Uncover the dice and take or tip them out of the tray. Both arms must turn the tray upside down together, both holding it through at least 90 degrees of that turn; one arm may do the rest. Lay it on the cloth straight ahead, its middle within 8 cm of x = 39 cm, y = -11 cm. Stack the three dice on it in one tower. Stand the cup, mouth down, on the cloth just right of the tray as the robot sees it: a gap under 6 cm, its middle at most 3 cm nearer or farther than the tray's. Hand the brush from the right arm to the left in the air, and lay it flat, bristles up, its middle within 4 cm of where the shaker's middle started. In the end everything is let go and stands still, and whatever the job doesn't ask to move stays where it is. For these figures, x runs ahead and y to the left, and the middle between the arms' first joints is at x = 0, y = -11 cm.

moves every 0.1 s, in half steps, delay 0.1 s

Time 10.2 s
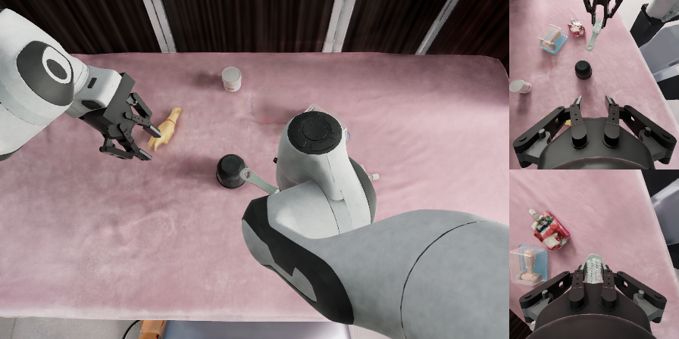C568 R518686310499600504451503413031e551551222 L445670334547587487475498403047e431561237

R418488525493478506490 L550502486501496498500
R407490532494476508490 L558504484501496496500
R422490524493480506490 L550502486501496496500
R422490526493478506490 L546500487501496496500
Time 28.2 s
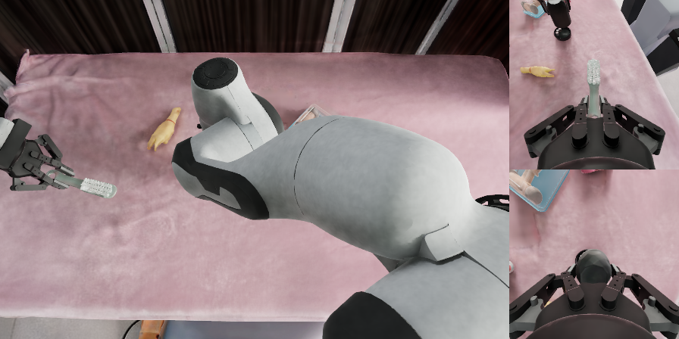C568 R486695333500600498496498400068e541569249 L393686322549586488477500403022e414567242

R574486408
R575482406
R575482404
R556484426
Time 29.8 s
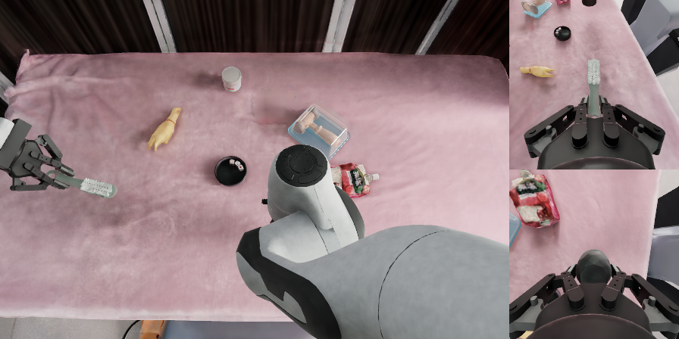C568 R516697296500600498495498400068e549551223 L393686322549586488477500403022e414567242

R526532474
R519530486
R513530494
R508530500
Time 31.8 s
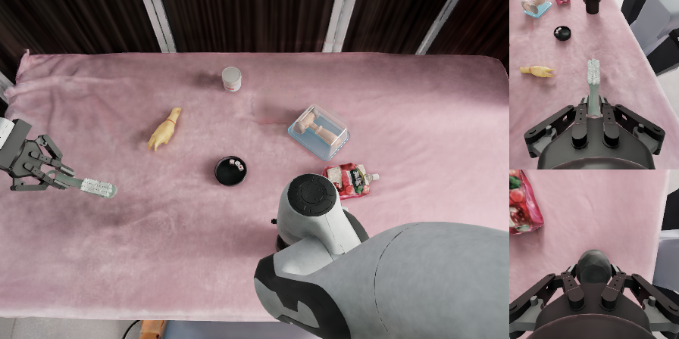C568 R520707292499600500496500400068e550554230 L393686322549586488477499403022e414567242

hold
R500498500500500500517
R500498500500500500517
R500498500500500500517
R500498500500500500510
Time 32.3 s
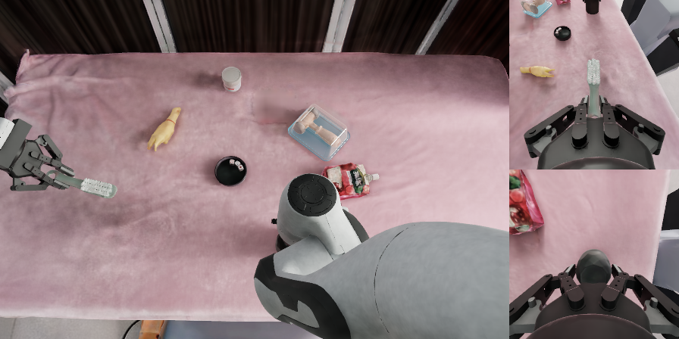C568 R520707292499600500496500400080e550554230 L393686322549586488477499403022e414567242

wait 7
R502474499
R501452498
R492418502498500494500
R485390504497500488500
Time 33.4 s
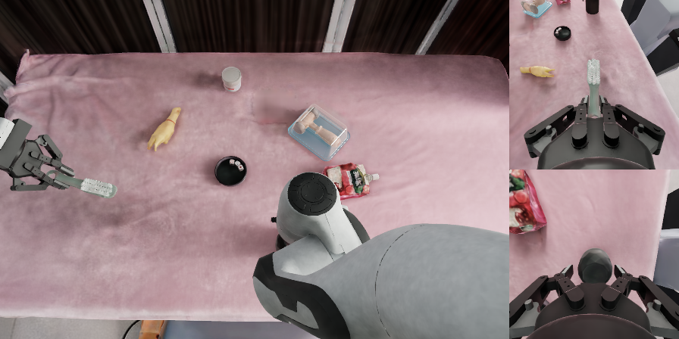C568 R519705293499600501495501400085e550553228 L393686322549586488477499403022e414567242

R467406522496500478500
R447432534496502472500
R438466538495504468500
R432494546492506465500
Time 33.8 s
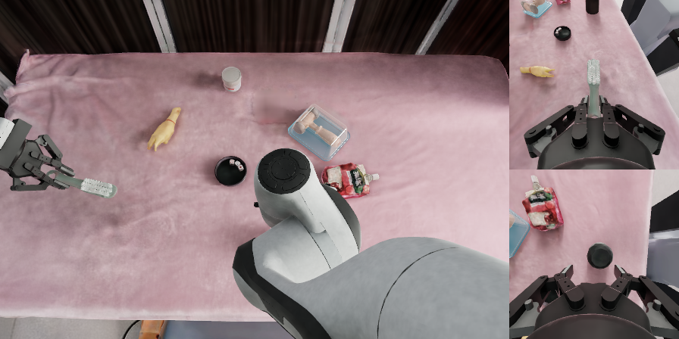C568 R515691297509600501496502400085e548551220 L393686322549586488477499403022e414567242

R428510554492506463500
R428520560490506463500
R425528565492506463500
R424532569492508463500
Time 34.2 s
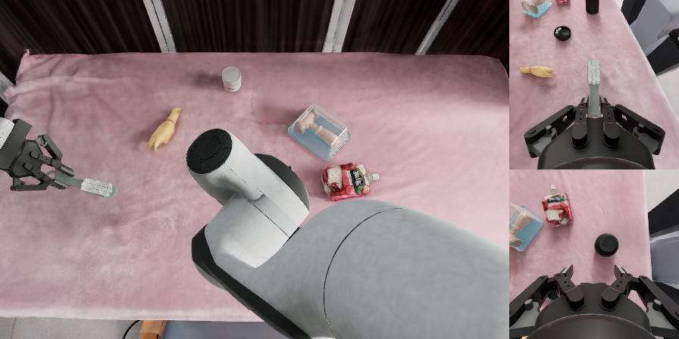C568 R504689303526596500494502400085e543555228 L393686322549586488477499403022e414567242

R428534568492508463500
R428538570492508463460
R429542572493506460460
R431544572493506460460
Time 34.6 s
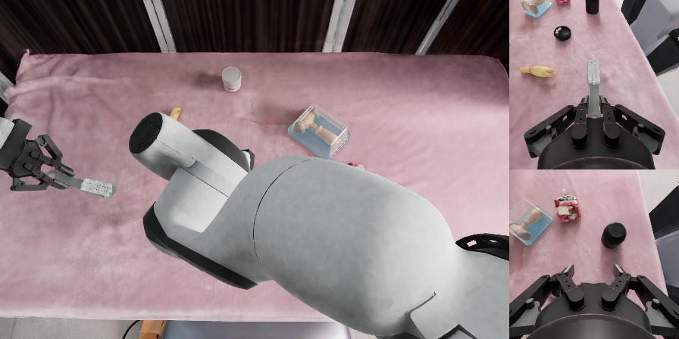C568 R494691311542591497492501400076e534565241 L393686322549586488477499403022e414567242

R432544567493506462460
R436542562494506464460
R445538555493506469469
R455532548495506474479
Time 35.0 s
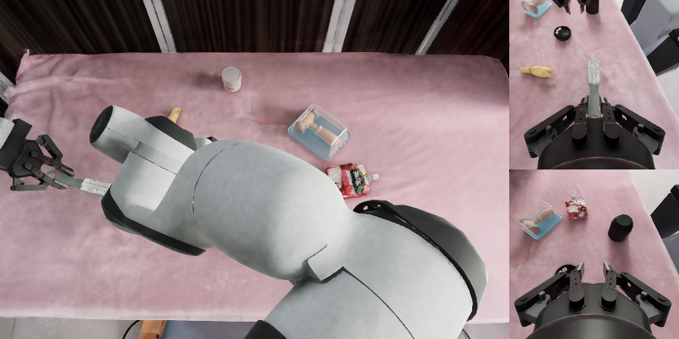C568 R484695319557582495491501400036e522579251 L393686322549586488477499403022e414567242

R464526541496506478489
R477518529496504485500
R482514524496504487500
R485510519495502489500
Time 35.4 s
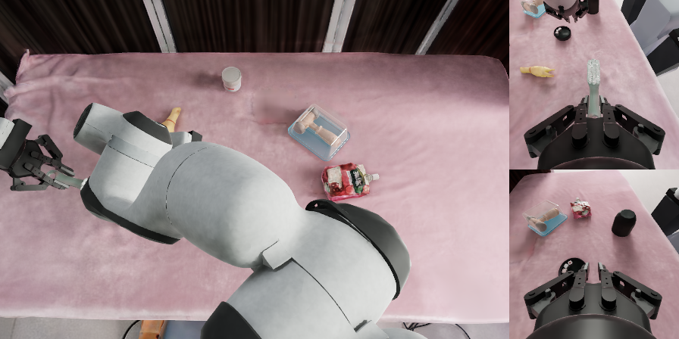C568 R479699324564577494489501401020e514592255 L393686322549586488477499403022e414567242

R486508516494502487500
R486508516494500487500
R485510515494500487500
R483510515495498489500
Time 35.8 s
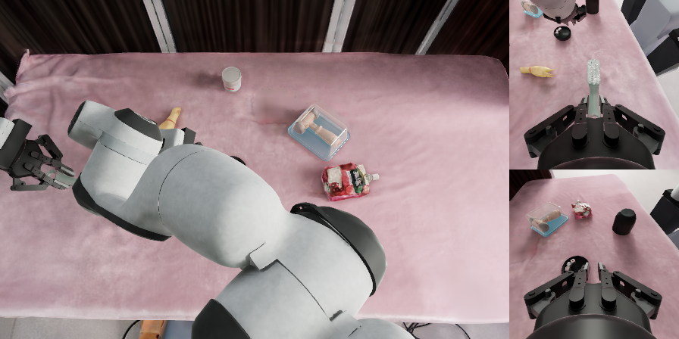C568 R477699326567574493487502401020e511599256 L393686322549586488477499403022e414567242

R489510512493498491500
R494508508494498493500
R499504504492498494500
R503502503492498494500
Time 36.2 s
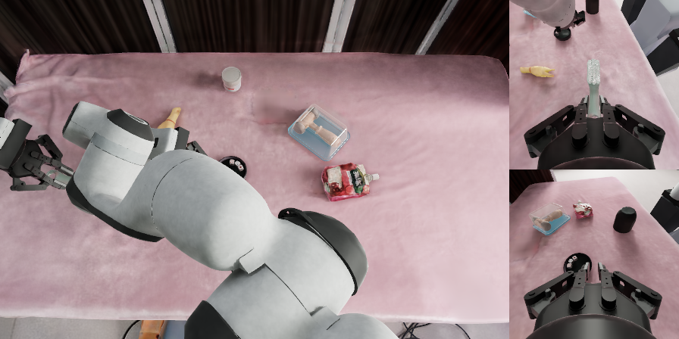C568 R475700327569572493486503401020e508604256 L393686322549586488477499403022e414567242

R503500503493498496500
R502500501493498496500
R502502499495498497500
hold
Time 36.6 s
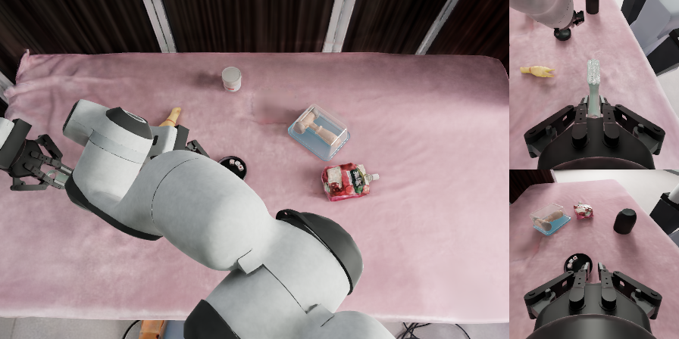C568 R475700328570571491487501401020e507607256 L393686322549586488477499403022e414567242

hold
hold
hold
hold
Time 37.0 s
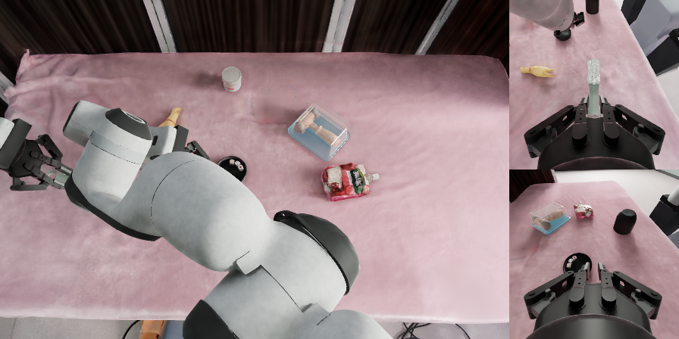C568 R475701328570571491487500401020e507608256 L393686322549586488477499403022e414567242

hold
R518508503
R533516505
R539526506
R539534506
R528536504
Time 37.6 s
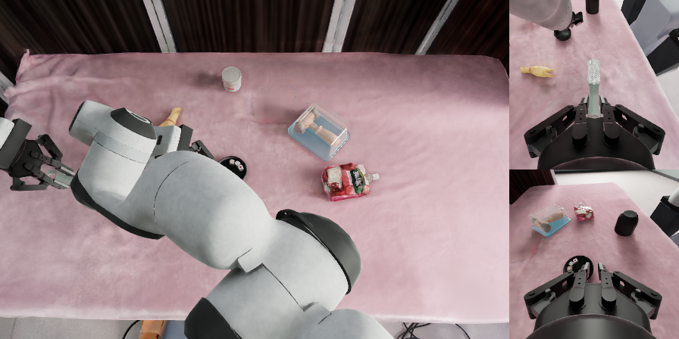C568 R478702328571570491487500401020e507608257 L393686322549586488477499403022e414567242

R515536502
R506536500
R502536499
R503536495
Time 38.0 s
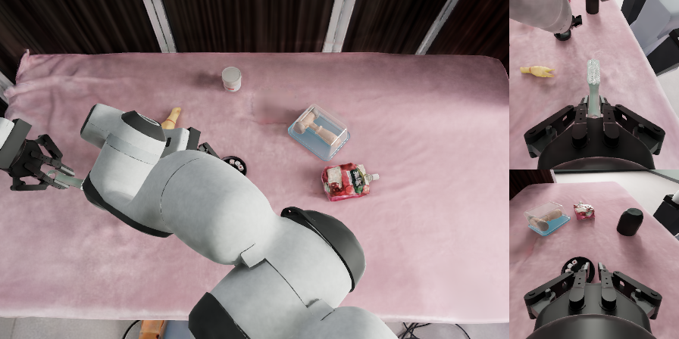C568 R481706329571569490487499401020e508609258 L393686322549586488477499403022e414567242

R504536493
R505528495
R503520497
R502514499
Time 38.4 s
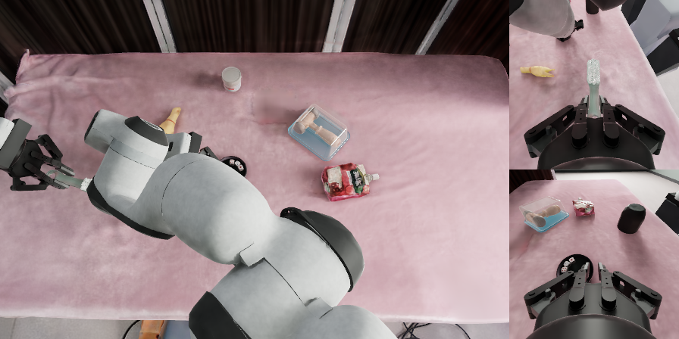C568 R481709328571569490488498401020e508610258 L393686322549586488477499403022e414567242

R502510499
R502510499504500505480
R502510499504500505480
R504508499503502503484
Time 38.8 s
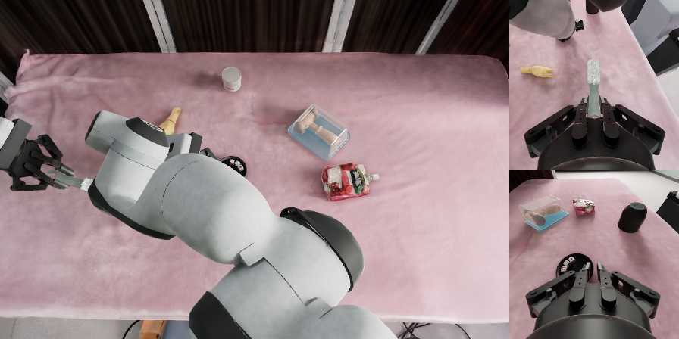C568 R481710328571570491488499401011e508610258 L393686322549586488477499403022e414567242

R503502497502502501494
R503502495
R501502496
R501502496
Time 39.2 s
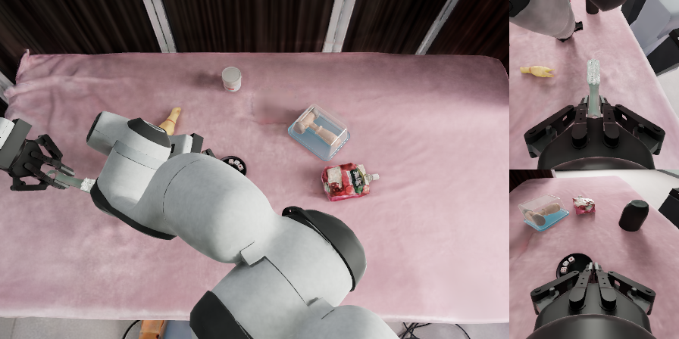C568 R481711328571570491488500401004e508609258 L393686322549586488477499403022e414567242

R501502496
hold
hold
hold
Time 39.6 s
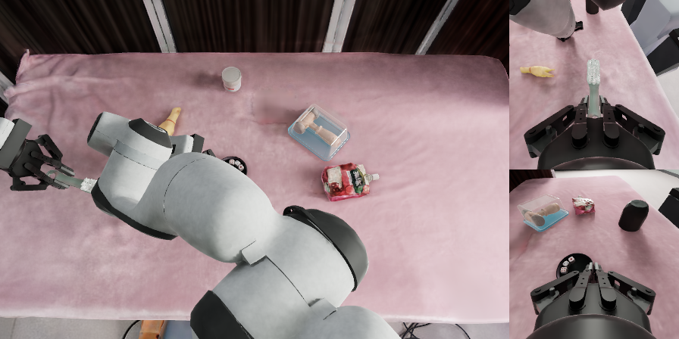C568 R482711328570570491488500401004e509608258 L393686322549586488477499403022e414567242

R498486499
R498472499
R498450499
R498430501
R499420502
R502420499
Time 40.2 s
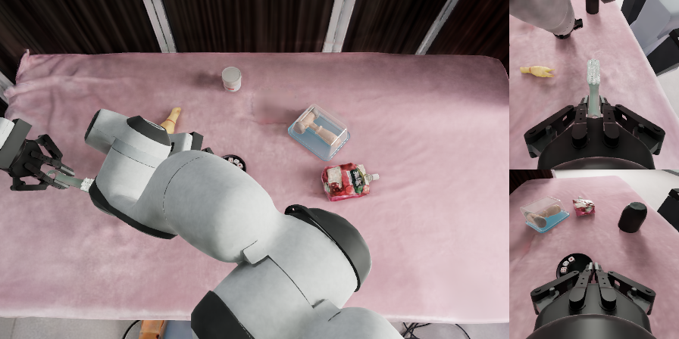C568 R481707328570571492488501401004e509606258 L393686322549586488477499403022e414567242

R503438495
R504458493
R506474492493500498496
R506482492493500498496
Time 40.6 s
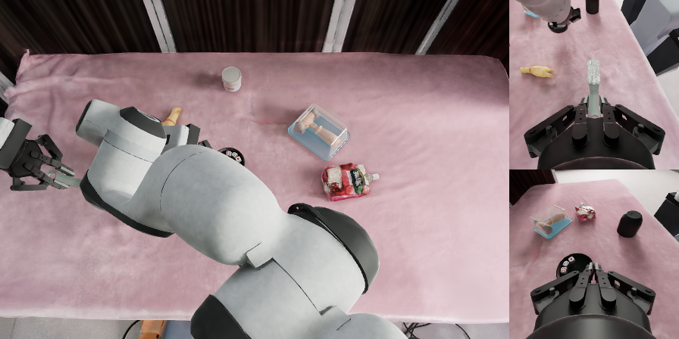C568 R481701329569572493487502401004e510602257 L393686322549586488477499403022e414567242

R504482493493500498496
R503482495
R499484496
R497490497
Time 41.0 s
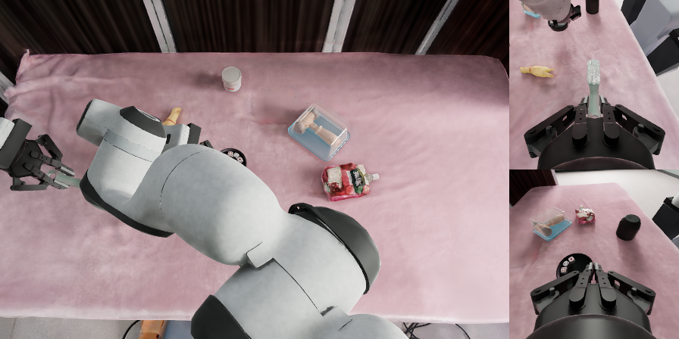C568 R482699328570570492488501401004e510601257 L393686322549586488477499403022e414567242

R496496499
hold
hold
R499504502
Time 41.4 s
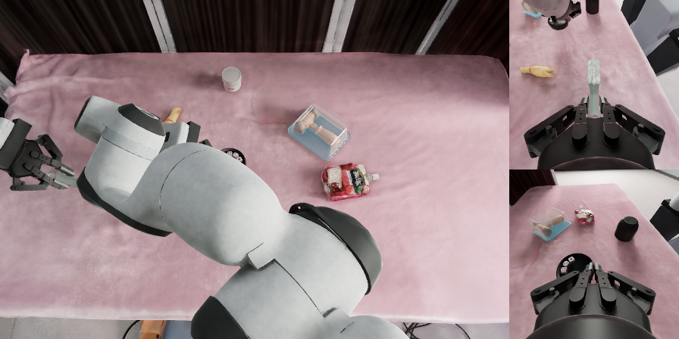C568 R482698328570571491488499401004e510600256 L393686322549586488477499403022e414567242

R499504502
R499504502
R499504502
R499504502
R499504502
R499502502
R499502502
R499488502500502506496
R499474502497502513496
R504446499496504528496 L522502504500496500490
R510420497494504539496 L546506508
R521410494494504543496 L575510514499492498490
